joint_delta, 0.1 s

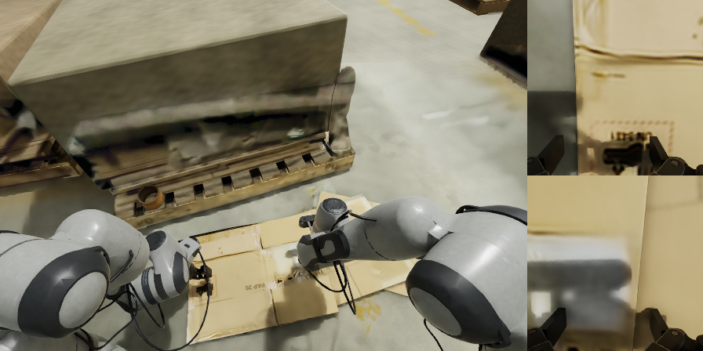R joints 43 20 -8 -138 21 158 3, 402 -100 22, -2 7 -100, 23 -97 -7, 88. L joints -19 2 6 -171 -33 173 6, 300 348 21, 2 -8 -100, 24 -97 8, 88. Camera -15 7 1012, 64 9 -76, 5 -100 -7

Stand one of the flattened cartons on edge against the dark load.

R497506504503505504495500 L500507492502470505524499
